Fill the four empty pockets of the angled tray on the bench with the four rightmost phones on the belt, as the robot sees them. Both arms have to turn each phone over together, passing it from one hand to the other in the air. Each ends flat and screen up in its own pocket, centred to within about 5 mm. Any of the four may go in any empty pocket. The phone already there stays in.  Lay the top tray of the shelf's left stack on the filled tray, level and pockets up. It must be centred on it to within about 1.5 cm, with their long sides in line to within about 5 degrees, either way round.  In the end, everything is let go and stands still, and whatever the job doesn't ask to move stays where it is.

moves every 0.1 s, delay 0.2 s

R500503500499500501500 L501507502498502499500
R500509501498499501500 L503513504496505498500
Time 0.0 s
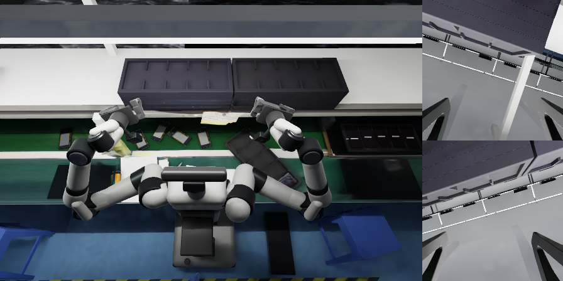C562 R557659377500537593405471511089e598705295 L432660378501538592406531488089e391707296

R500514501497498503500 L505523507494508497500
R501519501495498504500 L506531509492510497500
R500524501494497505500 L506536510491511496500
R500527501494496505500e495517495 L506536510491511496500
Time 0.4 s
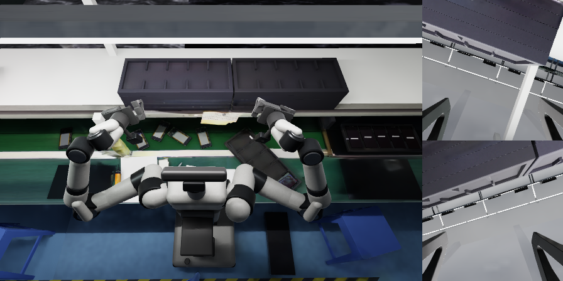C562 R558660377499538593406469512089e597707294 L433665380508543590406533493089e391708295

R500529500493496505500e494518494 L506536509491511496500
R500525499494497505500 L507536509491511496500
R500524498495497504500 L507536508492510495500
R500528499494496504500 L507536508492510495500
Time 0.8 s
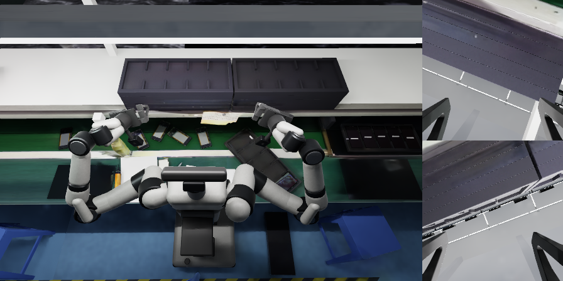C562 R559670378494545589408463512089e596712291 L435679384523552582407538502089e392711294

R499529500493496505500 L506536507492510495500
R500528500493497505500 L506536506492509496500
R499528499493497505500 L507535505493509496500
R499528499493496505500 L507536505493509495500
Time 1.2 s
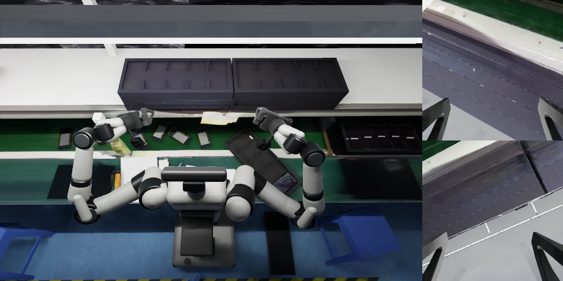C562 R560677378490550586410459513089e594716288 L437692387536558573410544509089e392713293

R499528499494496505500 L507536505492508495500
R499527499494497505500 L507536504493507495500
R500528499493497504500 L507536503493507495500
R500528500493497504500 L508537502493507495500
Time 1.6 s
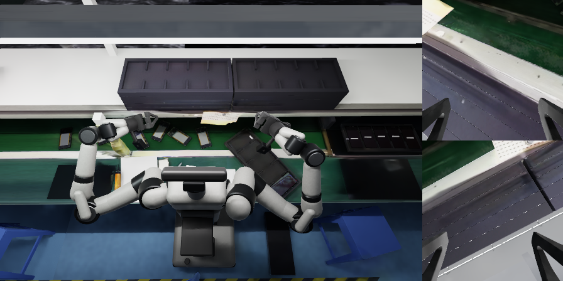C562 R561688377483556581412454514089e591720284 L439707391548562562415552513089e391714294

R500527500494497504500 L507536501494506495500
R500526499494497503500 L508535500494506495500
R499527498493497503500 L508536499494505495500
R499527499493498503500 L507536500494504495500
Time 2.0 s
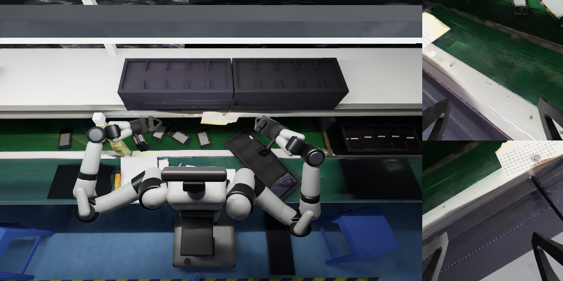C562 R562697378478561576414451516089e590722282 L442722392556563553420559515089e391716295

R499527499493498503500e496509498 L507535499495503495500
R499527498493497503500e496509500 L506535499496502494500e503511500
R500525498493498501500 L506535497496500494500e505515497
R500524499494499500500 L506533497496499494500
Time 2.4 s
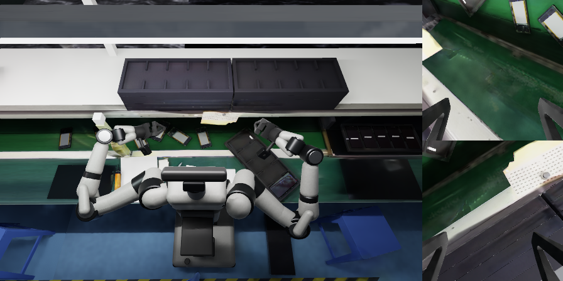C562 R563706378474567570416448518089e589724280 L444734393562563546424564514089e391717295

R500527499492499499500 L505531498497497494500
R499528498491498499500 L505534496497496494500
R499528498491499498500 L506535493497495493500
R499528498491499498500 L506535491497494493500e515522484
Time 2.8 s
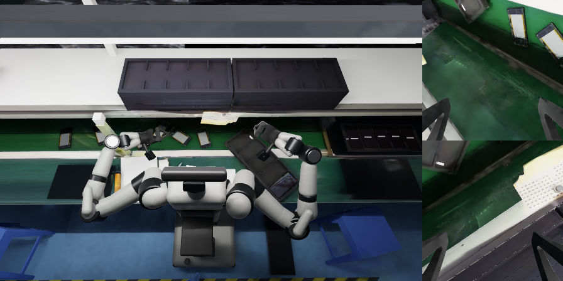C562 R563715378473572563417449523089e588725280 L446751392566561544429570509089e393723293

R500528498491499498500e500503501 L506534491498494495500e518524483
R500528499491499498500e501503502 L507533493498493495500
R500525500493500498500 L509532495498493496500
R500524500493500498500 L511533495497494497500
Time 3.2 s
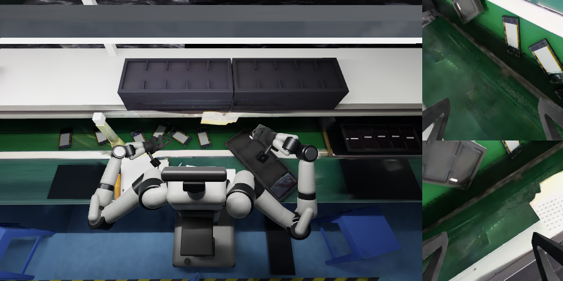C562 R564726377474580554416454529089e589724280 L447765389566558547434575501089e398730288

R499526499492500498500 L514532496497494499500e515516492
R499527499491500498500 L515532498497494500500e516517494
R499527499491500498500 L517530502497494502500
R500527499492501498500 L517528506497494505500
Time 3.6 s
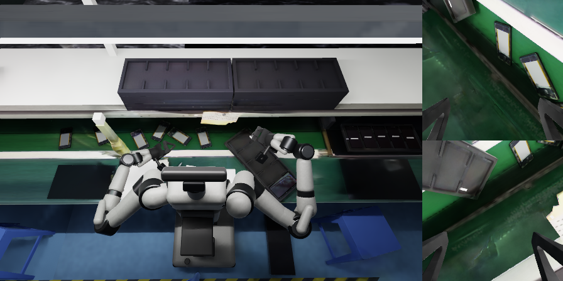C562 R565734378477585547415458533089e590724280 L452779387564559550436576492089e403735284

R500527499492501498500 L521524509497495508500
R500527499492501499500 L524522509497496509500
R499526499492500498500 L525517513497497511500
R500526499492501498500 L525514516496498513500
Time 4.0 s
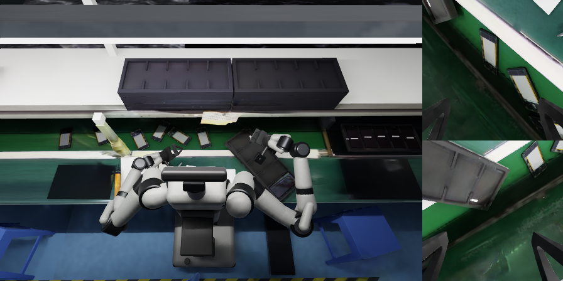C562 R565744378480590539415465538089e591723281 L461791388555566551431571483089e407740285

R501526499492501499500 L527509519497499514500
R501526499492501499500e503501508 L527506521497499515500
R500524500492501499500e503501508 L527504521496499516500
R501520502493502498500 L527503522496500516500
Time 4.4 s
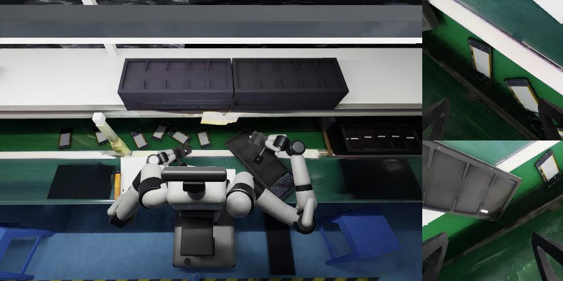C562 R566754378483594529415471543089e593722284 L472797393541578548420556478089e411745294

R502517502495502498500 L527501523497500516500
R501518500495501499500 L528503522496501516500
R500516500495500500500 L529504522495501515500
R499514501495500500500 L528504522496501516500
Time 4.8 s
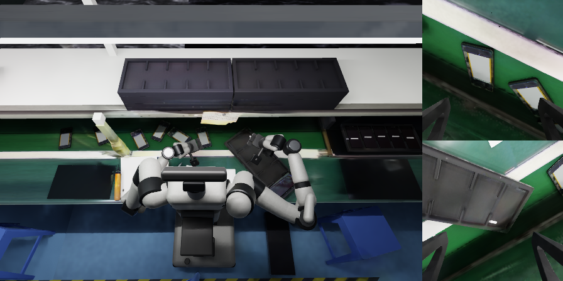C562 R567762378486597521415477548089e595721286 L483800400521588543410534475089e421750307

R499511502497500499500 L528505522496501516500
R499510502497500499500e501501506 L530507521495502515500
R499510501 L523511521496502512500
R501508501498501500500 L518513520498502509500
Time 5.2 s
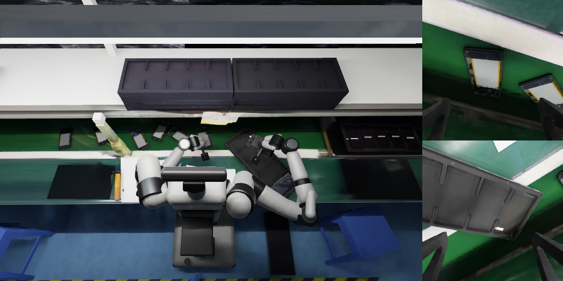C562 R567767379487598516415481550089e596720289 L494803408501593536404512473089e434752322

R501507500 L507516515499501505500
R499507500498501500500 L502517510
R499507500 L500515508
R499506500498500500500 L499514506
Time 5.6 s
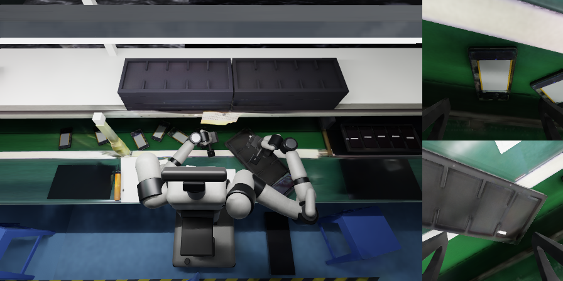C562 R568770379488598513416483551089e596720290 L500809415491594534403500474089e444751333

R499506501 L499510506
R498506501498500500500 L499509506
R498506501 L499508505
R499505500498500501500 L499507504
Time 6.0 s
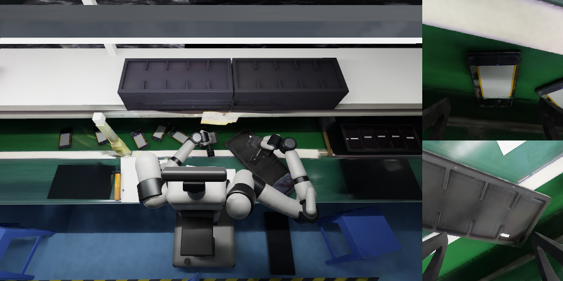C562 R568772379489599511416485552089e597719291 L499813417491594533403500475089e445750334

R499505500 L499507504
R498505500 L499507504
R497504500499500500500 L499506504
R498504500 L499505503
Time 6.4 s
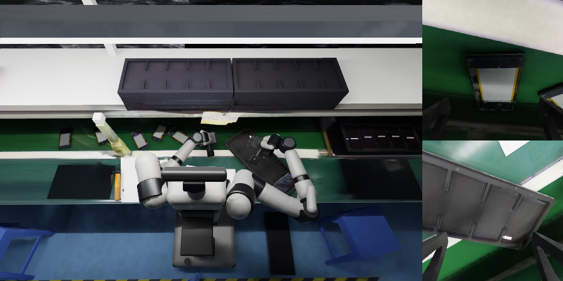C562 R568774379489599509416486553089e597718292 L499816418492594533403500475089e446749336

R498503500 L499503502
R498502500 L499501501
R497501500
R497501500
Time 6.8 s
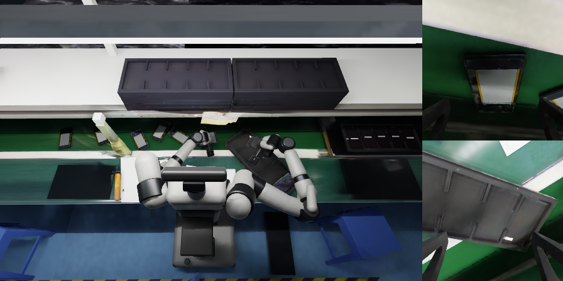C562 R568775379490599509416487553089e598718293 L499818419491594533403500475089e447749337

R497502500
R498501500
hold
hold
hold
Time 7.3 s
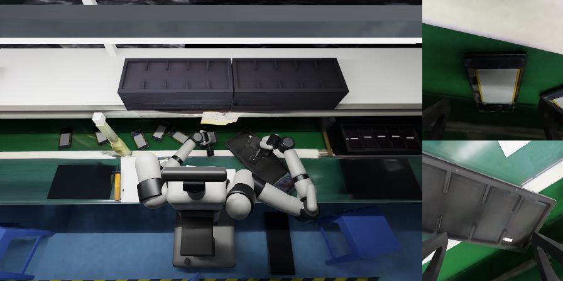C562 R568775379490599508416487553089e598718293 L499817420492594534403500475089e447749337

R497500501500500503500 L499506502
R495501501500501505500 L498511504499499500500
R492502501500501507500 L498514505
R489501501500502510500 L500513507500499500500
R487501502500502513500 L501512507
R486501502501502514500 L500511507500499500500
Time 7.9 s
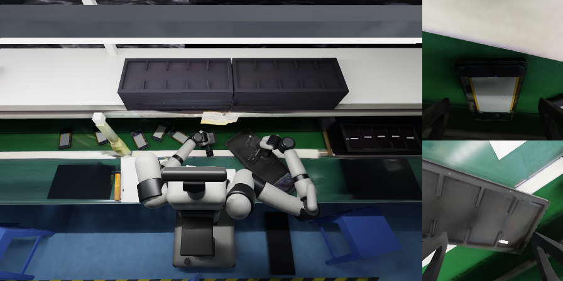C562 R566776380483598509418481554089e598718293 L498823421491594532403500474089e449748339

R485502502501502514500e494514498 L500509506e503491513
R484501502501502514500e493515498 L501508506e501490513
R485500503501503514500 L502506505
R486499504502503513500 L501506503
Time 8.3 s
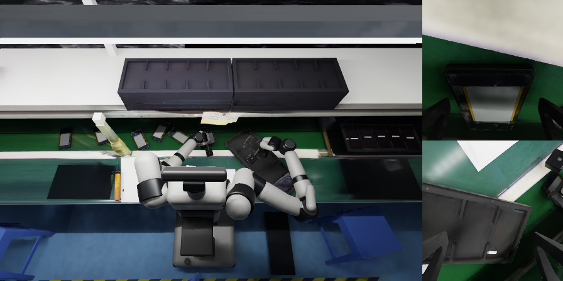C562 R560777380466594510424467556089e597720294 L496827424490594532404499472089e451746342

R485501502501502514500 L503504503
R485501502501502514500 L502503504
R486500503501502514500 L501501503500499499474e500493508
R485499503501502514500 L501499502500499499474e498493507
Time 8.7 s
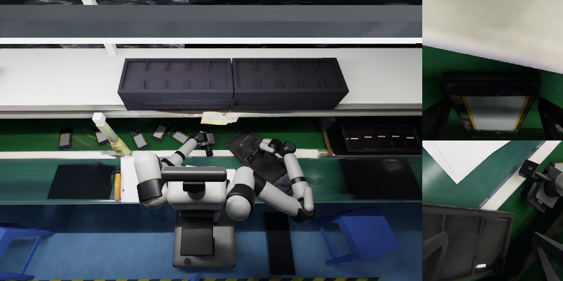C562 R555778382452587513432454558089e596723293 L497830424490594532404499473089e452744345

R485500503501502514500 L502498501500501500486
R485500503502502514500 L499501499500501501487
R486500503502503513500 L501496498500501500488
R486500503501503513500 L502491498500500499488
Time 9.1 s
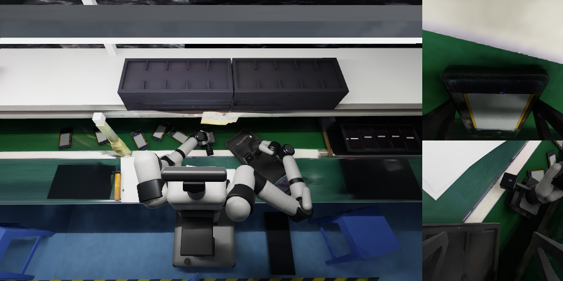C562 R548778383435575515446441559089e594726295 L497830426491594532404500472077e452742347

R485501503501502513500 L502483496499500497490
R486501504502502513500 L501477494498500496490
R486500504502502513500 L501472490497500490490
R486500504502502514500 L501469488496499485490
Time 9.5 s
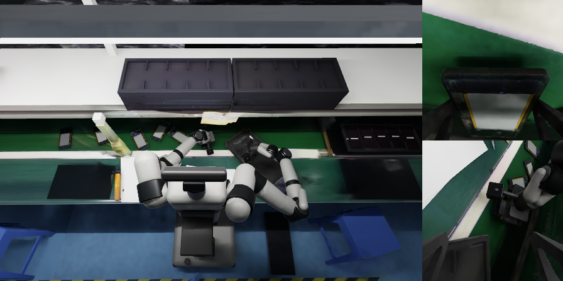C562 R542779384424562519459431560089e591731295 L498825425494595532404504471077e448743345

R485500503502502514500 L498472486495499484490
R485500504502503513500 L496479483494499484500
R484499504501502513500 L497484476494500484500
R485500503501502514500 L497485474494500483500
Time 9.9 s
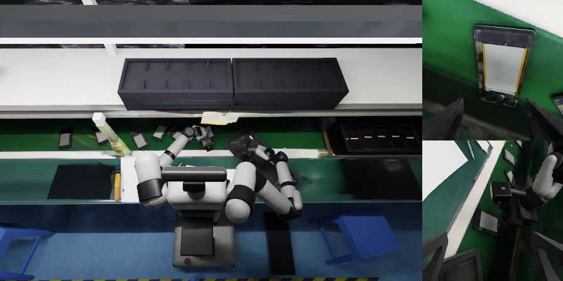C562 R536780385414547523474424560089e587736297 L500811423516595528408524469062e439745340

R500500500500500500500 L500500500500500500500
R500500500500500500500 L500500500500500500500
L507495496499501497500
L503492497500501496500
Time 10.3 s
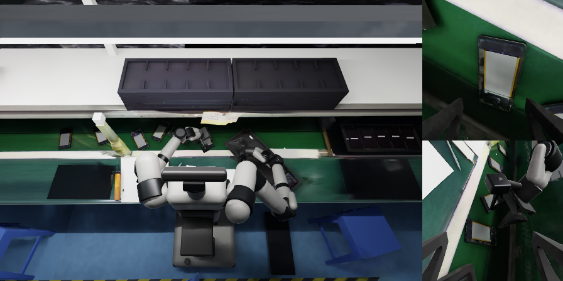C562 R533780386410537524484422560089e584740298 L498808418527593525412534466063e433746335

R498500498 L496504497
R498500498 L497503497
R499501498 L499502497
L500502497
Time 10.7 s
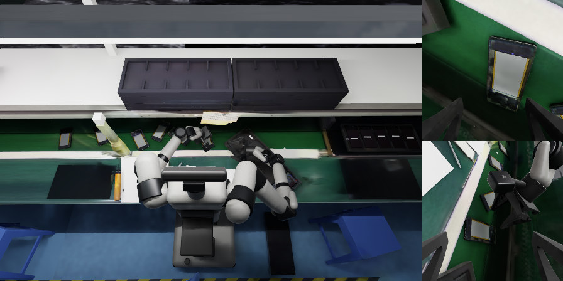C562 R533780386410537524484422560089e584739298 L500805418531592525414538467063e433746335

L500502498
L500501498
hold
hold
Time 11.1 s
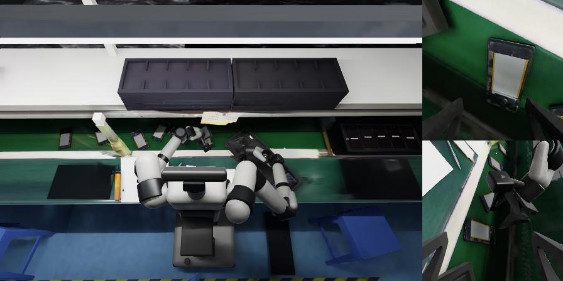C562 R533780386410537524484421560089e584740298 L500806418531592525413538467063e433746335

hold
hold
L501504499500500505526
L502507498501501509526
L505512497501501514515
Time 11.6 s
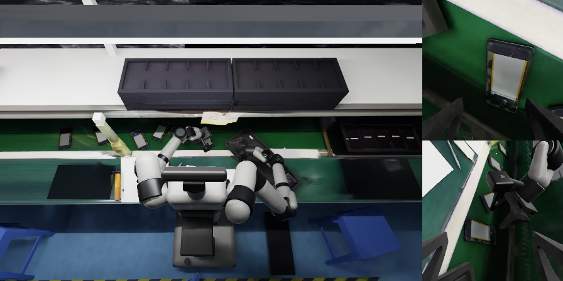C562 R533780386410537524484421560089e584740298 L499806418530592524413537467069e433747335

L507513498501501516500
L508513499502501517500
L507512501503501517500
L507512501502501515500
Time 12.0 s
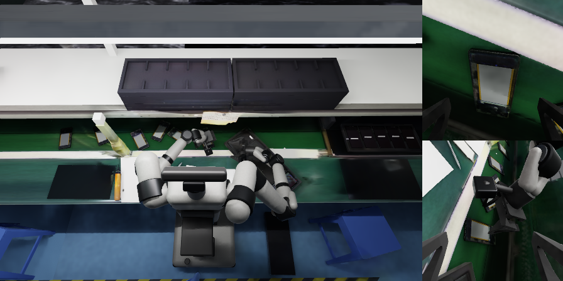C562 R533780386410537524484421560089e584740298 L500813415511596524407519470088e437747336

L506511502502500512500
L503508506502499507500
L503506506501500503500
L501505507
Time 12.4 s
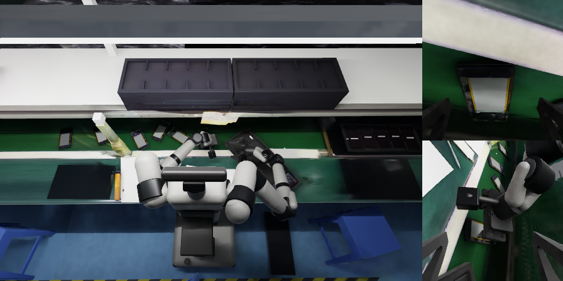C562 R533780386410537524484421560089e584740298 L501819414493596526404501471088e443747339

L502503508
L503502507
L502502507
L502502507
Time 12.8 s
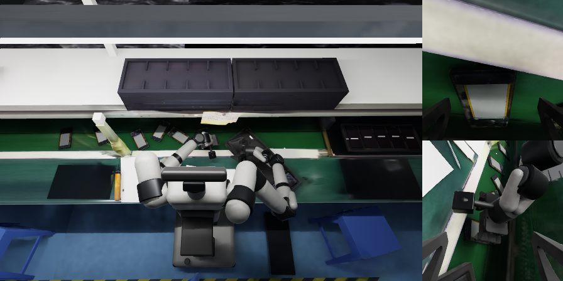C562 R533780386410537524484421560089e584740298 L501822415491596526404498472088e446746341

L502502507
L502502506
L502501506
L502499506
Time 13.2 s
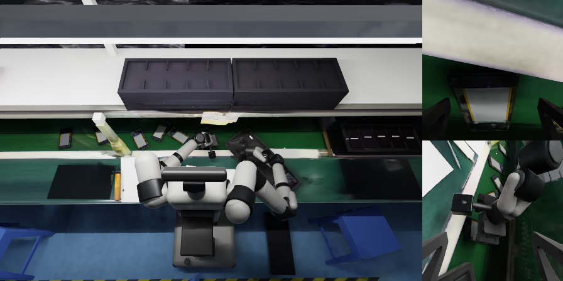C562 R533780386410537524484421560089e584740298 L501824416491596526404498472088e447745342

L503497505
L503496505
L503497504
L502497504
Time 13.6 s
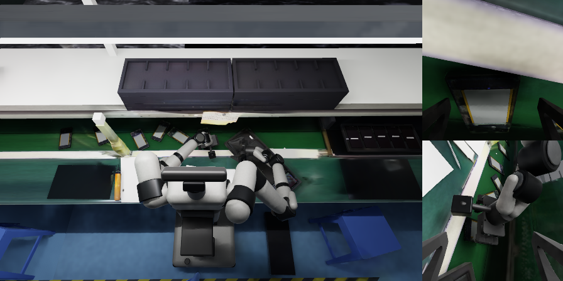C562 R533780386410537524484421560089e584740298 L501825417491596526404498472088e448745342

L502498503
L501499502
hold
hold
hold
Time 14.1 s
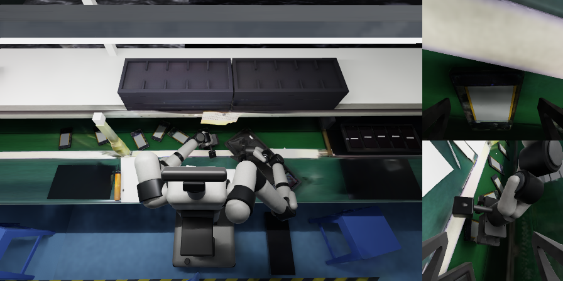C562 R533780386410537524484421560089e584740298 L501824418491596527404499472088e448745343

hold
L500504505500499500500
L500507509
L500506509
L502504508501499499500
L502503507
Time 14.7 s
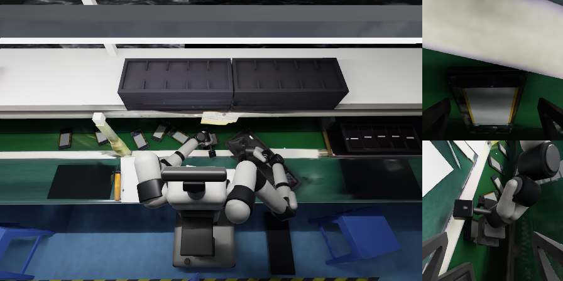C562 R533780386410537524484421560089e584740298 L501826420491596527404499471088e450744344

L501503504
L501503502
L501503503
L500504503
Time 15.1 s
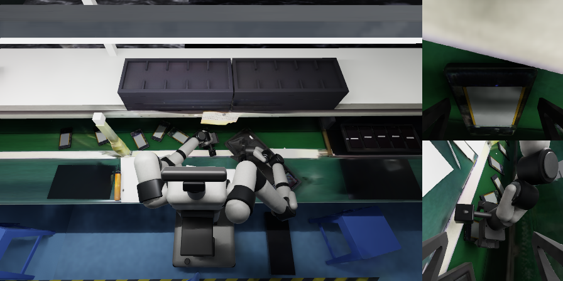C562 R533780386410537524484421560089e584740298 L501828422491596527405500470088e452743346

L500503503
L500502502
L500502502
L500501501500500500475
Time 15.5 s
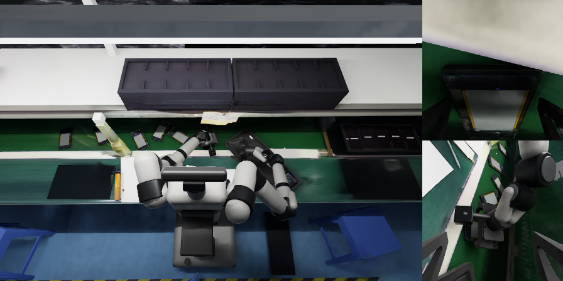C562 R533780386410537524484421560089e584740298 L501830423491596527405500470088e454742347

L501500500500500500475
L501500500500500500486
L500500500500500500488
L500500500500500500488
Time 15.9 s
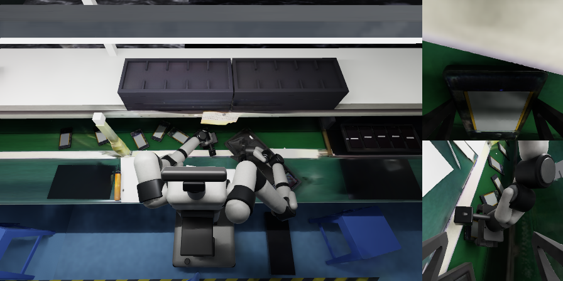C562 R533780386410537524484421560089e584740298 L501830423491596527405500470077e454742348

L500500500500500500488
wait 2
R498500500500500502500 L500496500
R497500501501501503500 L500491500
R494499502501501506500 L501482498499500498490
R493498503501502507500 L499476497498500497490
R492499503501502508500 L499472492497500491490
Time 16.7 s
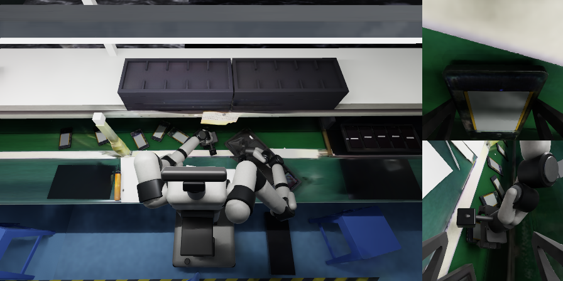C562 R532780386409534525487421560089e583741298 L502827424493596528405502469077e453742347

R491496504503502509500 L499469489496500486490
R494498503502502506500 L496481492497500491490
R494497504502502505500 L494488488496500491490
R494498504501501506500 L498484483495500486490
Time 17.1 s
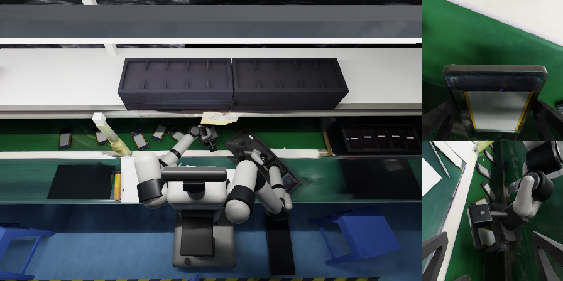C562 R529781386407524528497419559089e579744298 L503814423507596525406515468077e445744343

R493499503501501506500 L497480480496500483490
R493497504502501505500 L494483479496499483490
R494496505502501503500 L496484475495499482490
R494498504501501502500 L498485473495500481490
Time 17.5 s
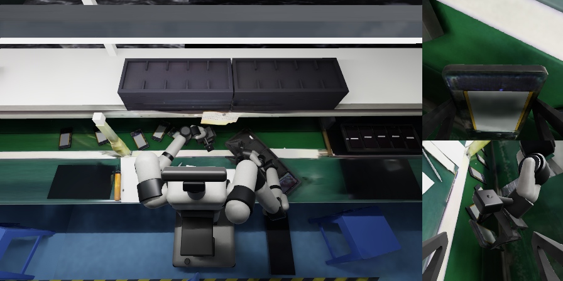C562 R527781387406517529504419558089e576746299 L502807418526594521412532465077e437747337

R494498504 L498486472495500481490
R494499504 L497485473496500481490
R495499503 L498484472496500481490
R495498503 L498484471496500481490e489506473
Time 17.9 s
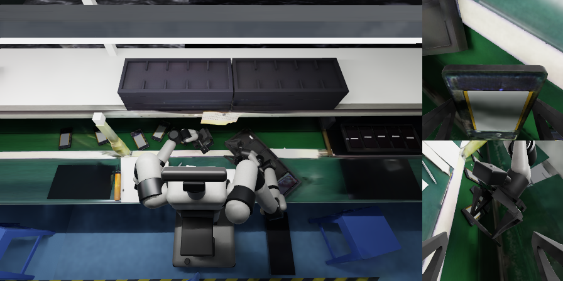C562 R525781387406514530506418557089e574748299 L501800409550585515424551460077e429749328

R496498503 L499484472496500481490e492506474
R496499504 L501484473496500481490
R495499504 L504484474496500481490
R495499504 L503482477496500481490
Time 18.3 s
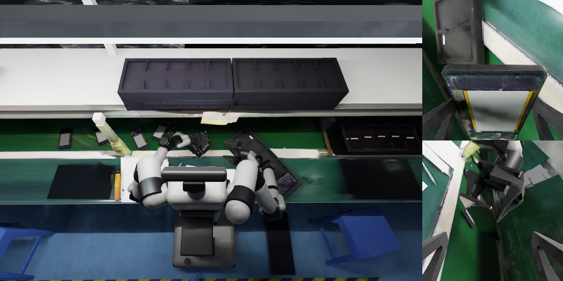C562 R524781387406514530506418557089e574748299 L500794399570570512441567456077e425751318

R496499504 L505481479496500480490
R495498504 L506481481496500480490
R495498504 L509482484496500480490
R495498504 L509484487497500482490
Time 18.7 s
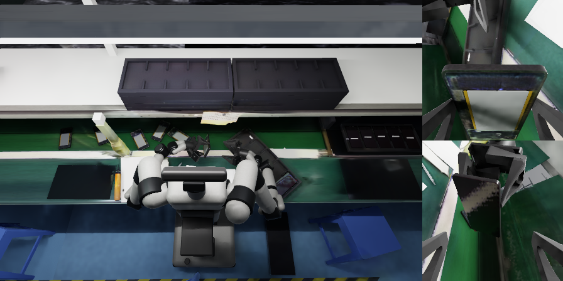C562 R523781388406514530506418558089e573749300 L502787391586550510461577450077e423752311

R496498504 L506489492498500488490
R497498504 L507489495498500490490
R497498503e504497504 L509488496499500489490
R497499503e504497503 L509487497499500489490e510505497
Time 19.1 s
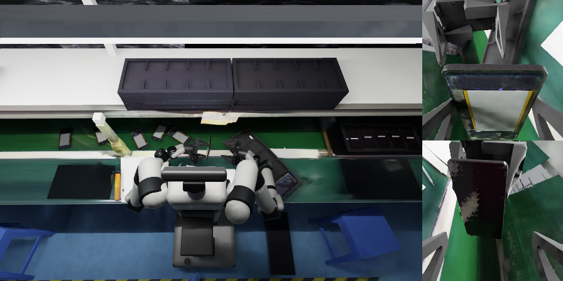C562 R522781388406514531507418557089e572749300 L503784387594533508476581446077e424752309

R498498502 L509489496499500491490
R500498504 L508491495499500493490
R500498503 L507492496499501493490
R499498503 L507491497499501493490
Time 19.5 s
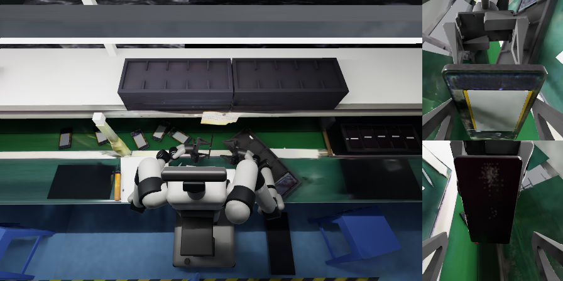C562 R521781388406513531507418557089e573749300 L506780387597523509486582444077e426754308

R499499503 L507492497500500494490
R499498502 L505492498501500495490
R500499501 L503493498501501497490
R500499501 L502495498
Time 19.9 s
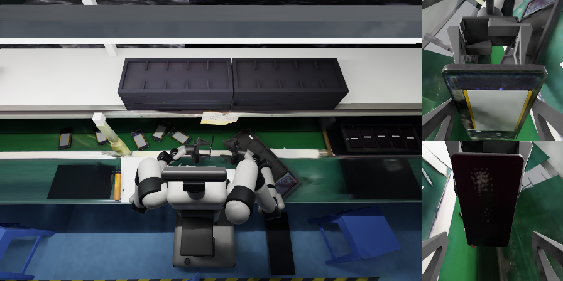C562 R521781389406514531507418557089e573749300 L508779387598517510491581442077e428754308

L502496497
L502498497
L501498497
L501498498
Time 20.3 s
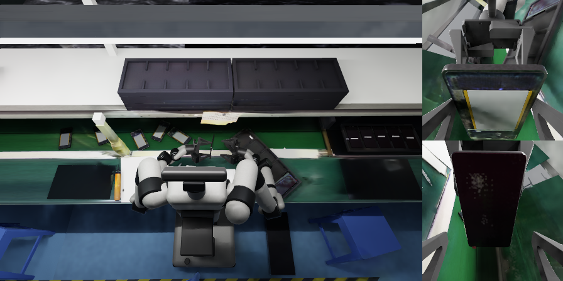C562 R521781389406514531506418557089e573749301 L508778387598516510492582443077e428755308

hold
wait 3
R493501501500500501500
R486503503500499502500
R481503505
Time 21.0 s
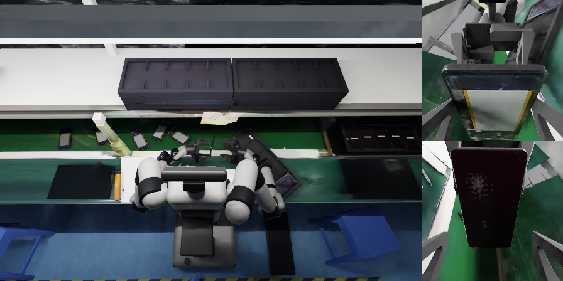C562 R520781389406514531506418557089e572749301 L508778386598515509493582443077e428755308

R480502507501499502500
R483502506
R484502506
R489502504
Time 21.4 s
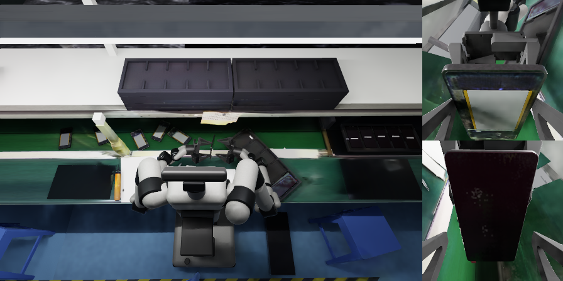C562 R513782391405512529507418557089e569751303 L508778386598515509493582443077e428755308

R491502503
R494502502
R495501502
R497501502500500500475
